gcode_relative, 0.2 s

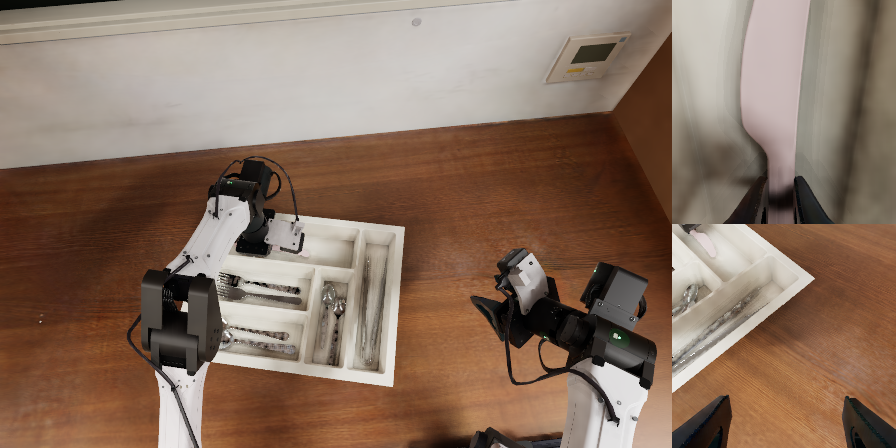R 259 -279 215, 64 42 -65, 54 -84 -1, 56. L 474 118 18, 6 -3 -100, -97 23 -7, 14. Camera 59 -16 917, 45 -3 -89, -10 -99 -2

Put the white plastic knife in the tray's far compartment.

T1 G91 G1 X0.0 Y0.0 Z0.0 A0.0 B0.0 C0.0 S56.7
T2 G91 G1 X1.1 Y-1.1 Z0.3 A0.0 B-0.3 C-0.1 S25.3
